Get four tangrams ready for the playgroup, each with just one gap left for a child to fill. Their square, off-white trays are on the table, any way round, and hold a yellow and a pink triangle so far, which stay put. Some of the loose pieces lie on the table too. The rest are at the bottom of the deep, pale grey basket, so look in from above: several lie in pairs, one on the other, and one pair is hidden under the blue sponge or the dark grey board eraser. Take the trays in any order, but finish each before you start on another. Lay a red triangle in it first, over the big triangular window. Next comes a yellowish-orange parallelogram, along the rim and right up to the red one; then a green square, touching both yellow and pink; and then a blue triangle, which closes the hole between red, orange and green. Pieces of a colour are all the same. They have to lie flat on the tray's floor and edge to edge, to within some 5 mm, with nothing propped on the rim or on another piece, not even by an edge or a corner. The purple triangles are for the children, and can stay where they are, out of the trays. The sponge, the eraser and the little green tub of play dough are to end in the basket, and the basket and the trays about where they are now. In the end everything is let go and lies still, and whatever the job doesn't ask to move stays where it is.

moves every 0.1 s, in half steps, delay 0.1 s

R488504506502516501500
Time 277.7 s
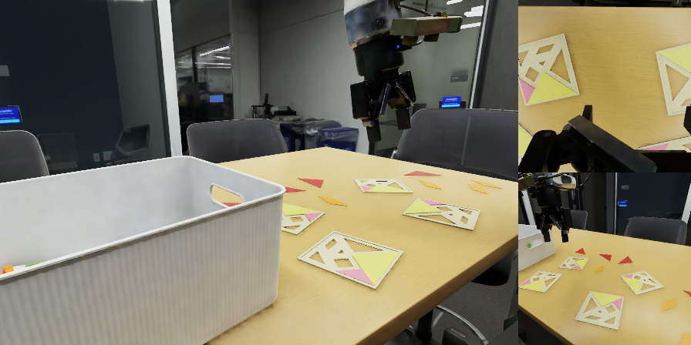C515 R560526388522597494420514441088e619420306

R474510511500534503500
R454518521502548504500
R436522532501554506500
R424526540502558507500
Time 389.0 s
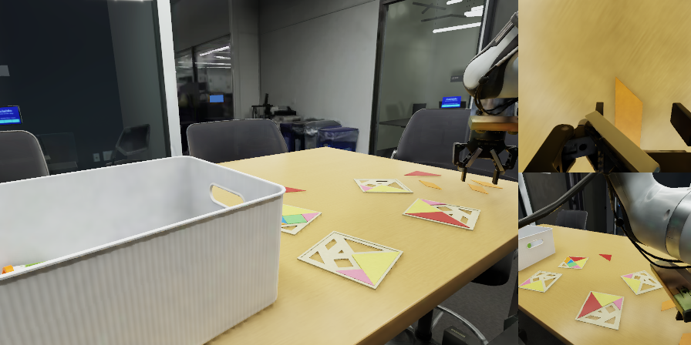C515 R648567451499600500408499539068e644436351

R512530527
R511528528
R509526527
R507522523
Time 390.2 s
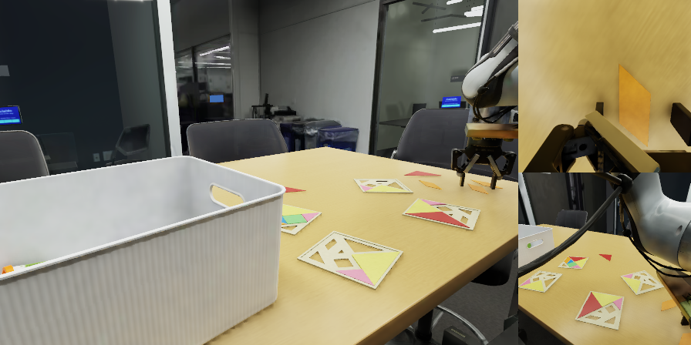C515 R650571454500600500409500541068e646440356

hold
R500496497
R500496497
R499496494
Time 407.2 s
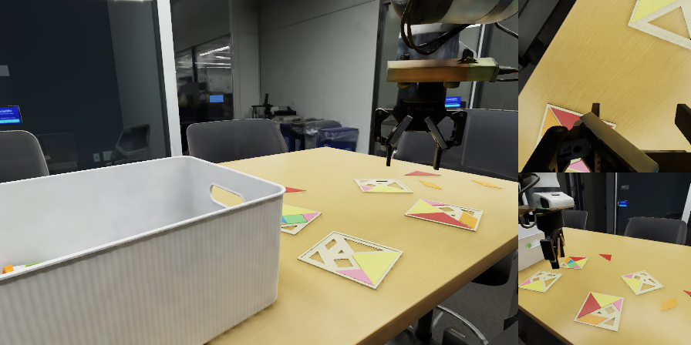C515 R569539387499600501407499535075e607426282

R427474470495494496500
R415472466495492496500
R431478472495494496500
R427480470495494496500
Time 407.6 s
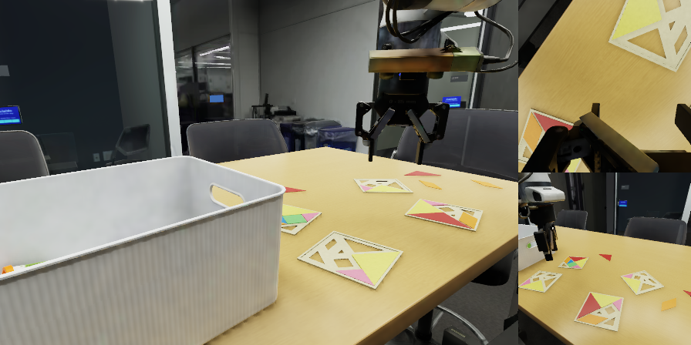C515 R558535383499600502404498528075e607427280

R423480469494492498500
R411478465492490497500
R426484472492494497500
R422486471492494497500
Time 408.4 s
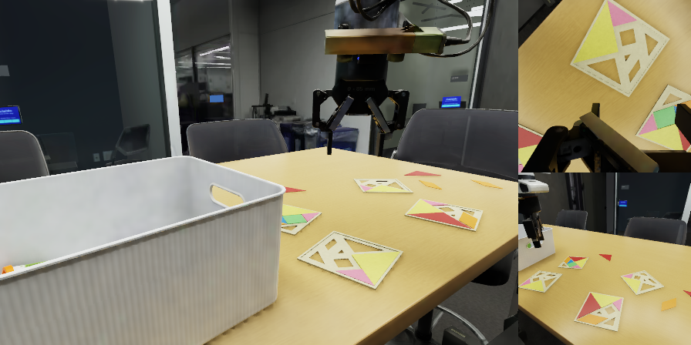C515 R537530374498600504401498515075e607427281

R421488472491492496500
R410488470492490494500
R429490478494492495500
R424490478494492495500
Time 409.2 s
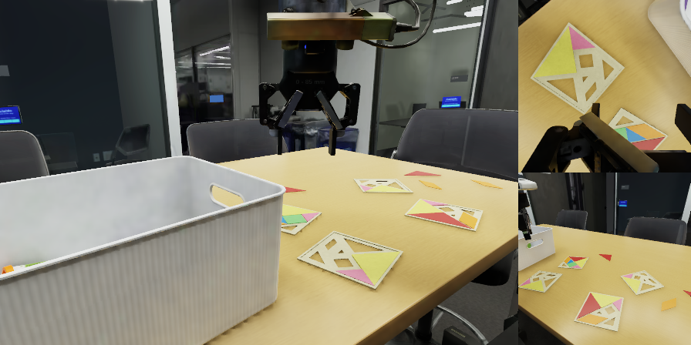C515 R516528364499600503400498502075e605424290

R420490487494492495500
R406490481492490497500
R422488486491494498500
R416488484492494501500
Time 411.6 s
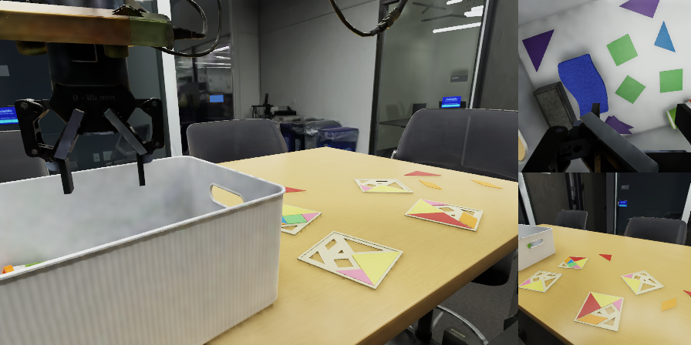C515 R453532337499600500408499461075e573448344

R423546509500492497500
R416552509500490497500
R432546514500494497500
R438558513501494496500
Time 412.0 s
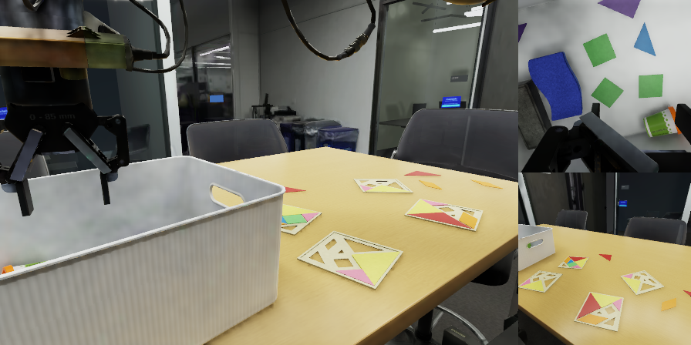C515 R443537333499600500411499455075e563456342

R438568516501492496500
R435578516501490496500
R447564520501494496500
R459576524
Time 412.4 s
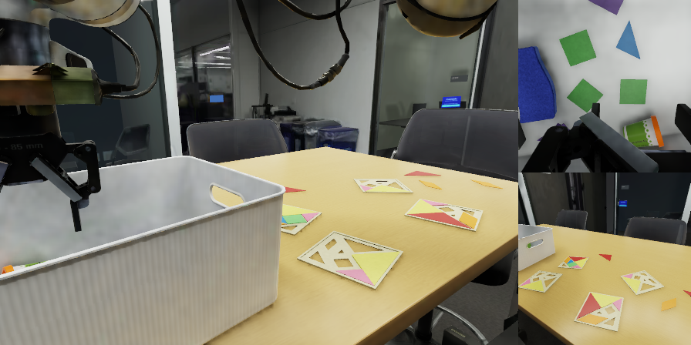C515 R436545330499600499414499449075e556465339

R468584529
R473588532502506497500
R477578533503506500500
R479572531503506500500
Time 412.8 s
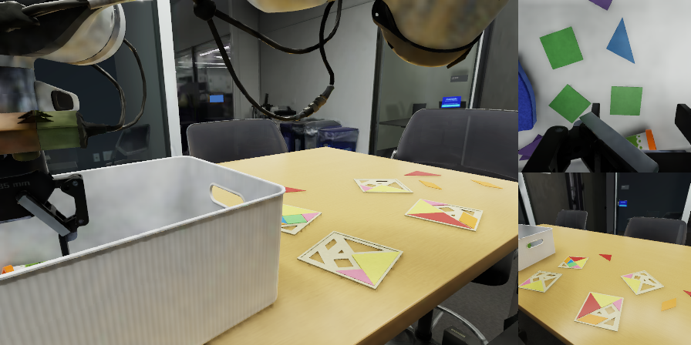C515 R432555328501600499415500447075e551473337

R482562534503506500500e483542492
R485556534504506501500
R486548532502506501500
R489542527
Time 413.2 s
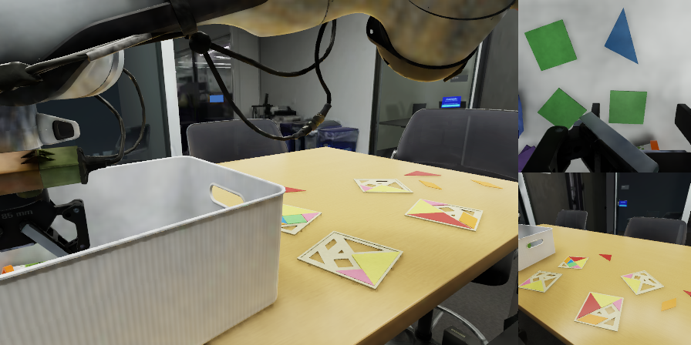C515 R431563329501600500415501447075e549477336

R492538527500506500500
R492536527
R493536525
R492536524
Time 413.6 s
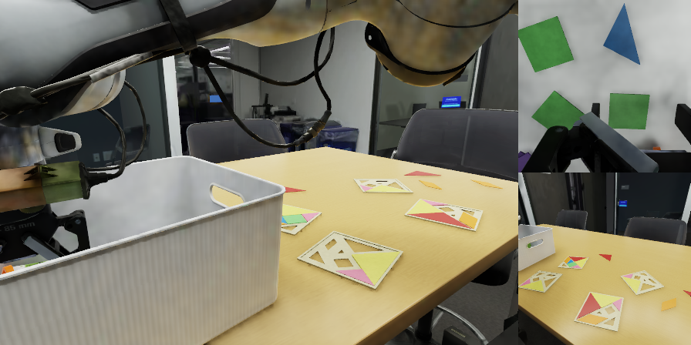C515 R431566329501600500415501447075e549479336

R493534525
R493528525
R493522525
R493520525
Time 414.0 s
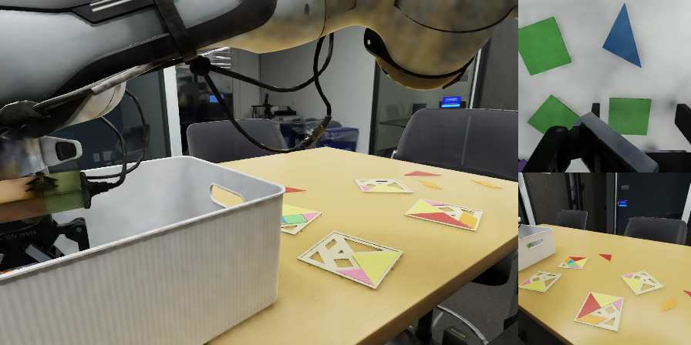C515 R431568329501600500415500447075e548480336

R492518527
R493516522
R492512517
R496506509
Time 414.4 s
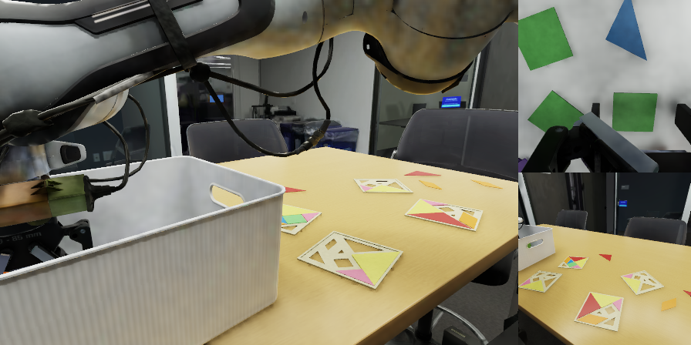C515 R430570332501600500414501449075e548481336

R498502503
hold
hold
hold
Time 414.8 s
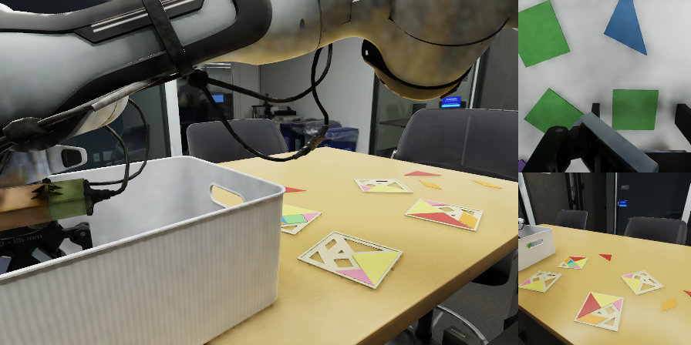C515 R430571332500600500414500450075e548482336

hold
R503498502
R504498501
R504498501
R504498501
R504498501
R504498501498500499460
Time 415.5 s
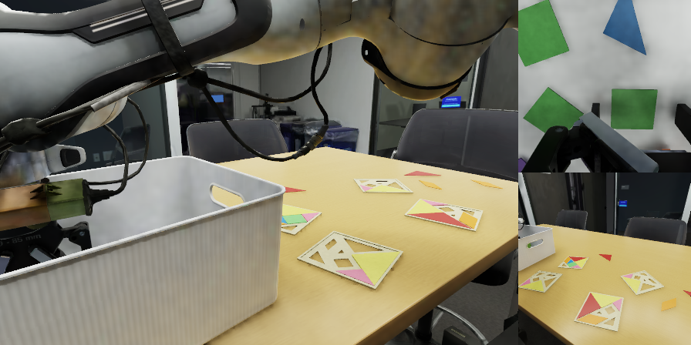C515 R429571332500600500414500449075e547482336

R504498501498500499460
R504498501498500499460
R504498501498500499460
R503498500500500500460
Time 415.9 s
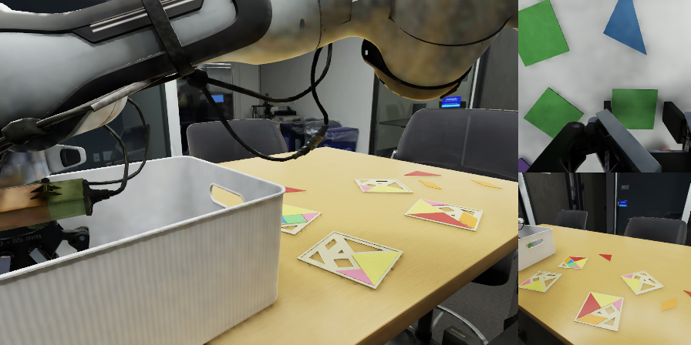C515 R429571332500600500414500449054e547482336

R506500499498500499460
R506502499498500499460
R506502499498500499460
R504502498498500499460
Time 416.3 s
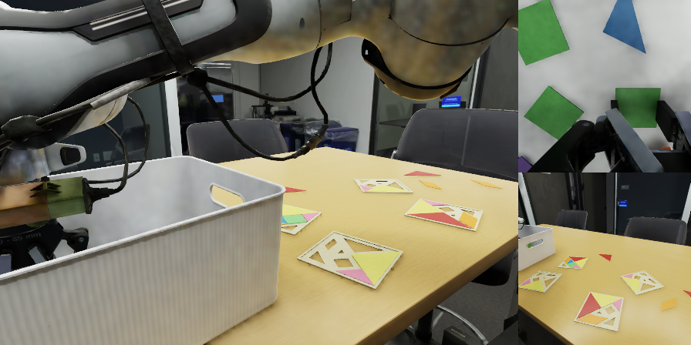C515 R429570333500600500414500450041e548482336

R504502498
R502502497
R502502497
R502502497
R502502497
R502502497
R502502497
R502502497
R501502496
R501502496
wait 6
R501474498
R503444500
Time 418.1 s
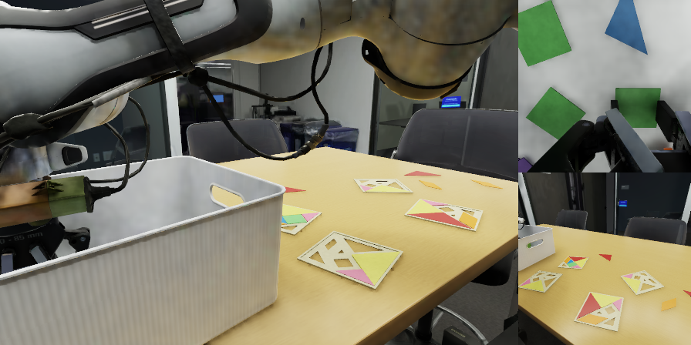C515 R430570332501600499414500450041e548482336

R512400507502502501490
R520358520503506502490
R542336534504508501490
R560332543504510501490
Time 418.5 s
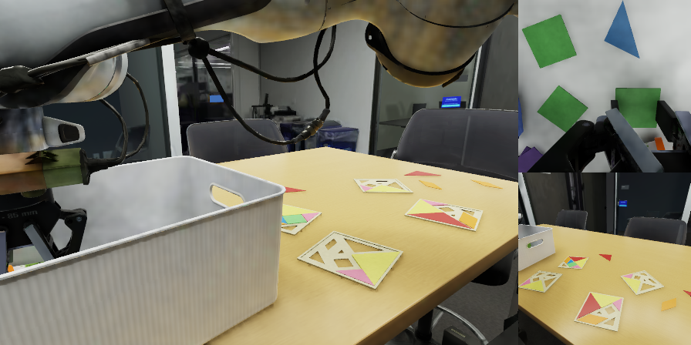C515 R431560331501600497413499450041e550477337

R583348553507512500490
R601366559507514500490
R606398558507514500490
R605422554507514500490e603384513
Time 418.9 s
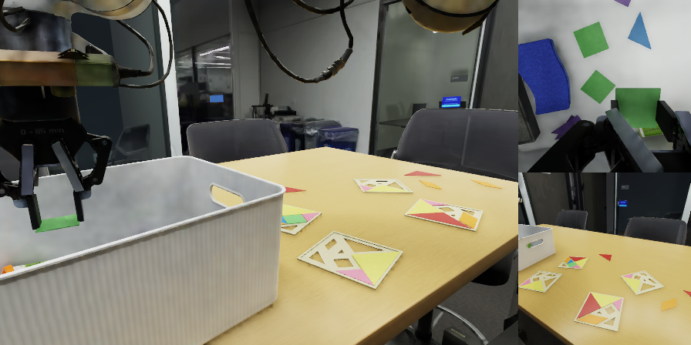C515 R441538337501600496412499452041e560461342

R598438549509514502490e597396501
R568456536509512504490
R564460538509510504490
R564460538508510506490
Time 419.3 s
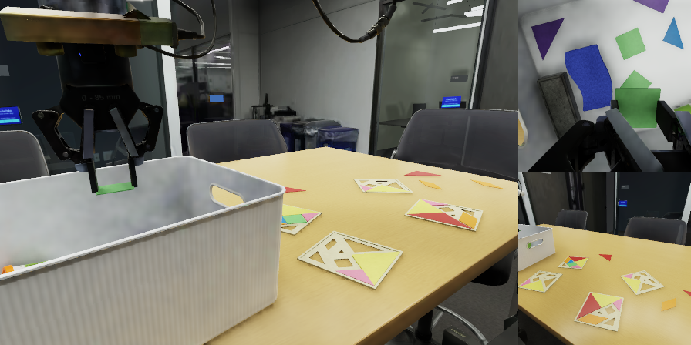C515 R455531343504600497410502457041e572448344

R570456543507510508490
R553458540507508508490
R557458544508506509490
R560460543508504509490
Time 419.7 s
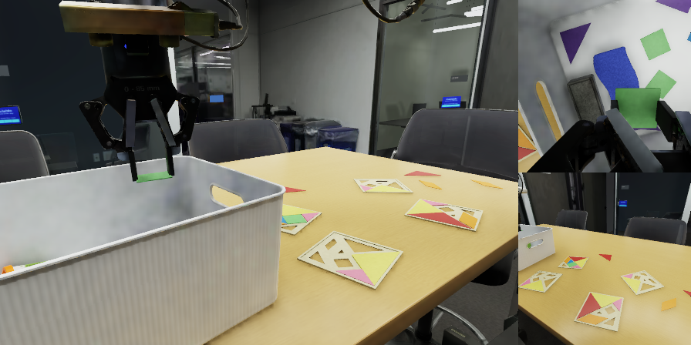C515 R466529348504600497408503461041e582441344

R571462546507504510490
R554464541508504509490
R556466545508504509490
R557466544508504509490
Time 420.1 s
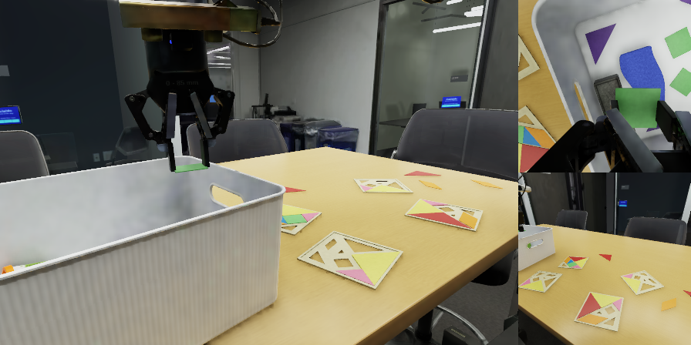C515 R477528353504600496407503463041e591434341

R565466547508504509490e559446412
R549466542510502510490e544456418
R552468547513502510490
R557468548514502508490
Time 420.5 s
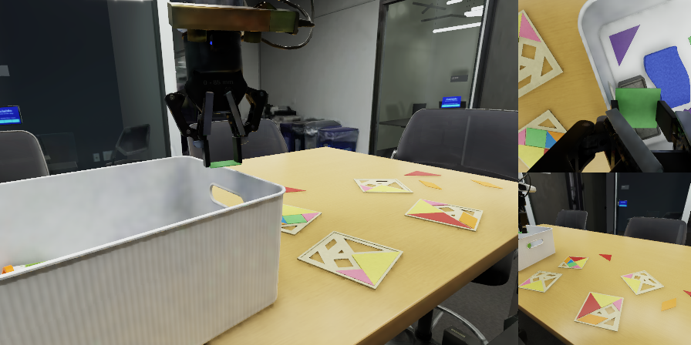C515 R488528357504600494406502466041e598428334

R566470552514504508490
R548468546514502508490
R549470547514502508490
R553472550514502508490
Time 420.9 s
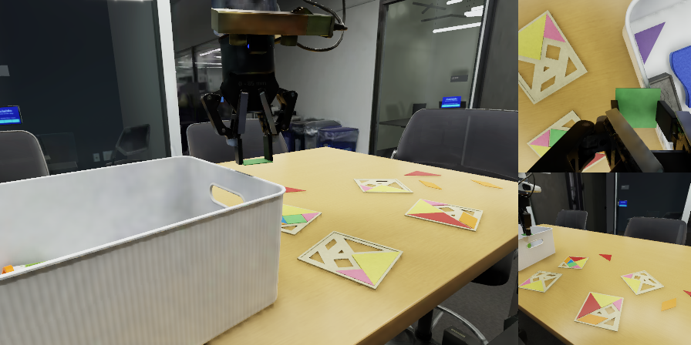C515 R499528362504600494405502469041e602424323

R562474554514502508490
R544472548514500508490
R545474549516500509490
R548474549514500508490
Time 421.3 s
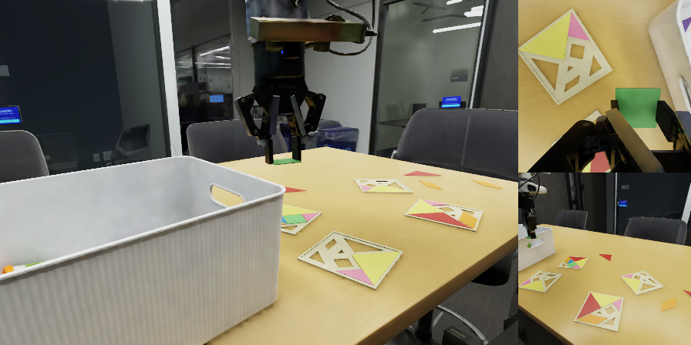C515 R510529367504600494404502472041e604422313

R557478554514500508490
R541476546514498508490
R542478547514498508490
R545480547512498507490
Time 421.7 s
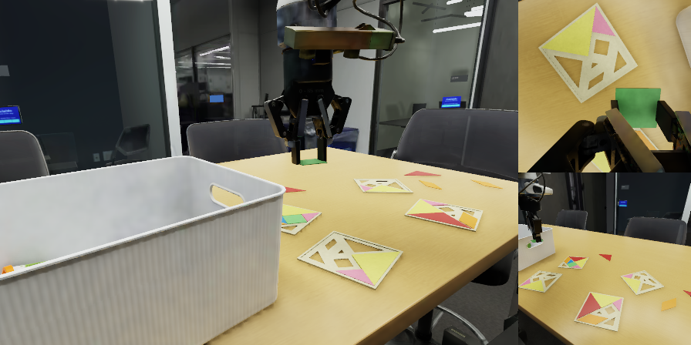C515 R521531372503600495403502474041e606422305

R554482551512500507490
R536478545512498507490
R538482546512498507490
R541484549512498507490
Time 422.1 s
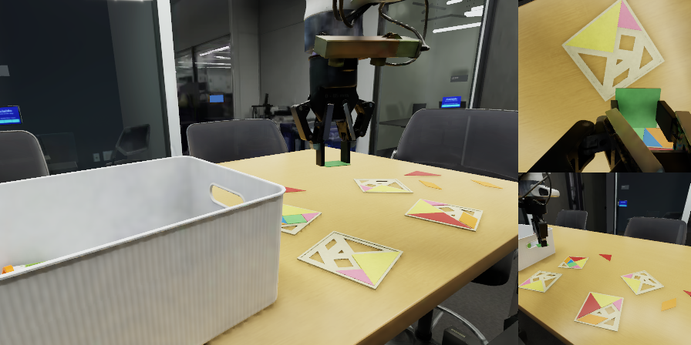C515 R532533377503600495403502477041e608422301

R552488554511500506490
R537484548511498506490
R538484549511498506490
R540486550511498506490
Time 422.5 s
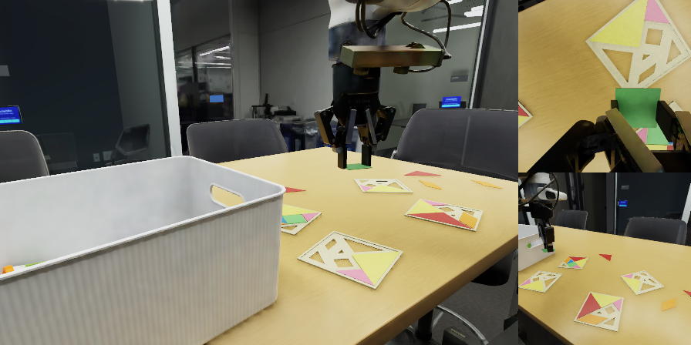C515 R542536382503600495402502480041e609422299

R549490555511498506490
R534486548511498506490
R537490551511498506490
R540492553511498506490
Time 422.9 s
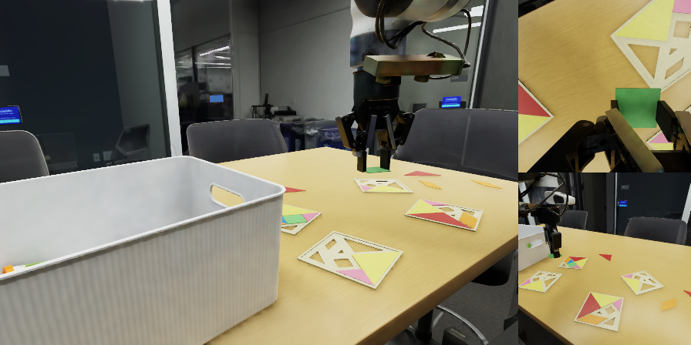C515 R552539386503600495402502482041e609422298

R551494559511498506490
R536490552512498504490
R539492555512498504490
R542494557512496504490
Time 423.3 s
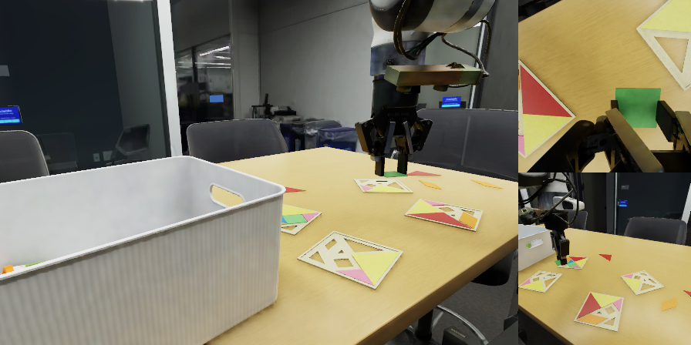C515 R562542390502600495401501485041e610422299

R553498563510496503490
R539494557512496501490
R542498560512496501490
R544502564510496500490
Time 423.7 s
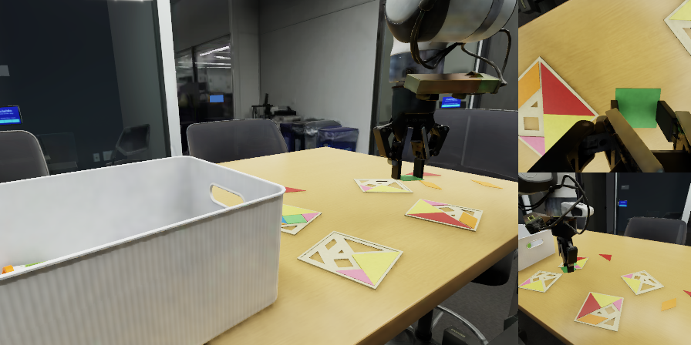C515 R572545394500600495401500488041e610422300

R555508570510496500490
R540504566510496500490
R542510567508496499490
R545514569508496499490
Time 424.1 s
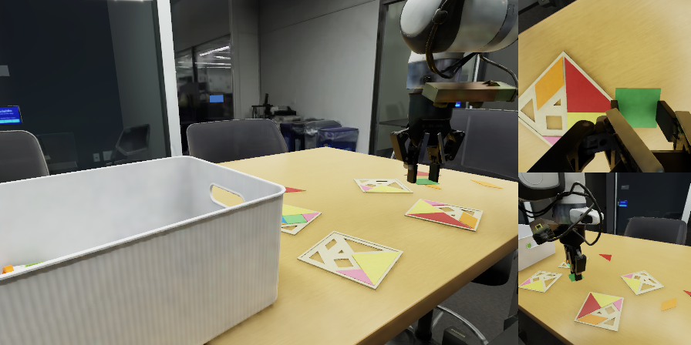C515 R581548398500600496400500490041e611421302

R553518575508496499490
R541512569508494499490
R544516571507496500490
R544518574508496499490
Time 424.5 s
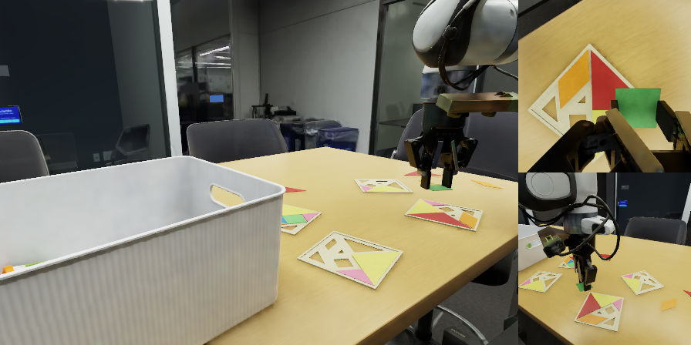C515 R591553402500600496400500493041e612421308

R554524578510496500490
R541516571508494499490
R537524571507494500490
R531524569507492500490
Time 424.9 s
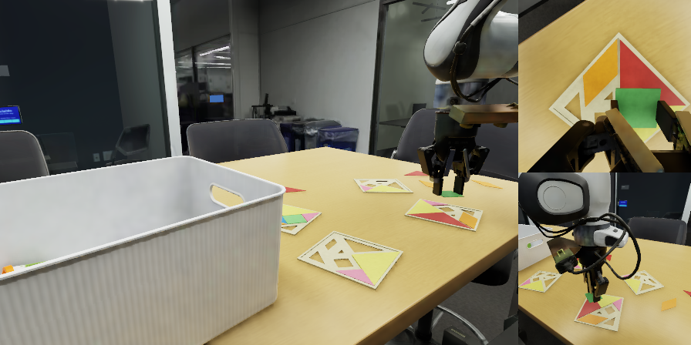C515 R600558406500600496400500496041e614421315

R527524571508492499490
R524522571508490499490
R518516569508490499490
R511508568509492502490
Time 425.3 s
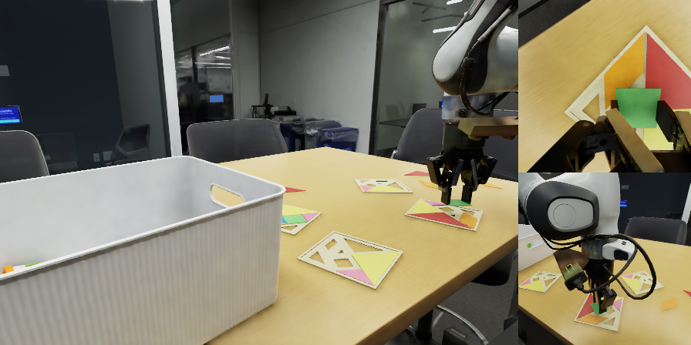C515 R606564408500600496400500496041e616422322

R503506565509492502490
R497504563510492500490
R492504560508490499490
R491504558508492499490
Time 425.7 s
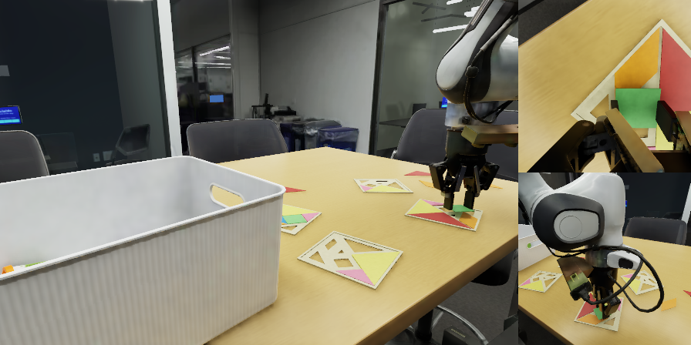C515 R608568409500600496400500495041e618422326

R489504557508492499490
R491504558510494500490
R491498558510496500490
R491496558508496499490
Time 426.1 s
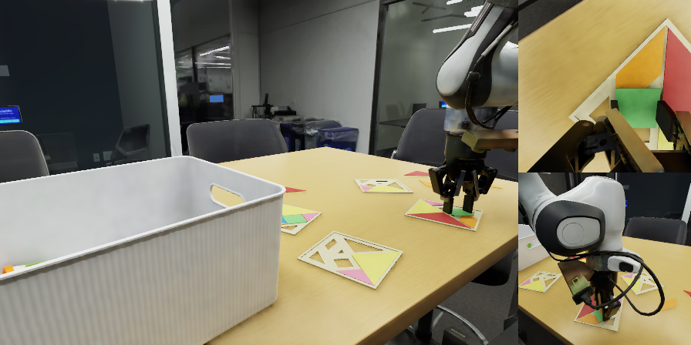C515 R608570409500600496400500494041e619423328

R490496556508496499490
R490496556508496499490
R490496556508496499490
R489496554508498499490
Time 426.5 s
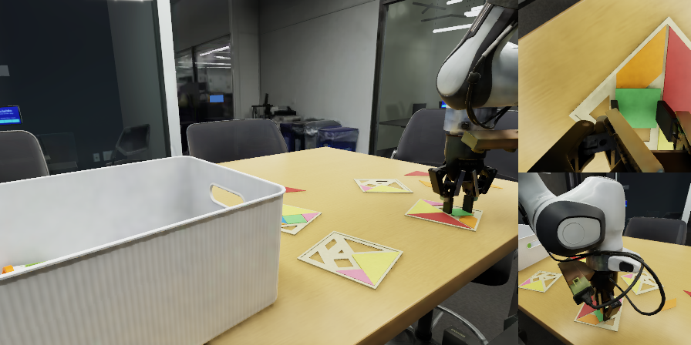C515 R608570410500600496400500493041e619423329

R490496550507498500490
R492496537
R494496521
R498496509
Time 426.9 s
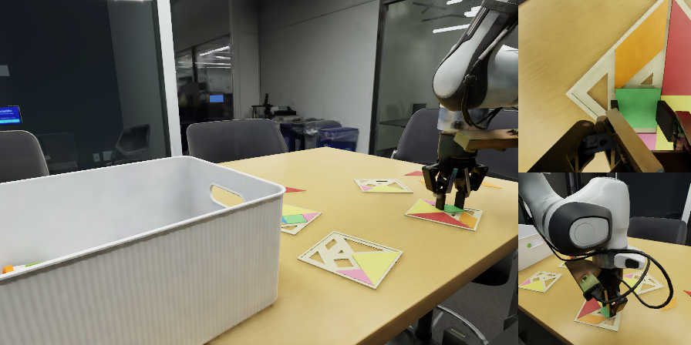C515 R607570416500600499400500492041e620424332

R500496500
R501496496
R501496496
R501496496
R501496496
R501496496
R501496496
R501496496
R501496496
R501496496
R501496496
R500496497
R500496497
R500496497
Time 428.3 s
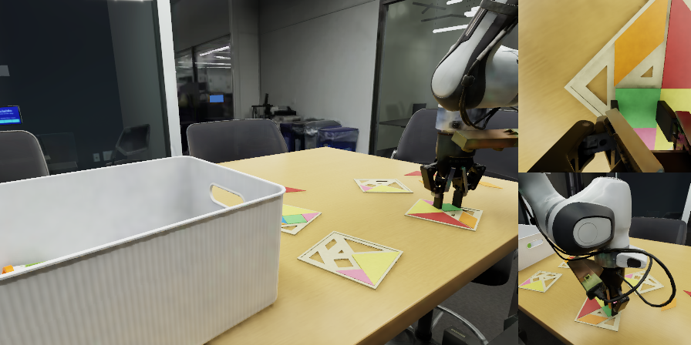C515 R607569417500600500400500492041e620424333

hold
hold
hold
hold
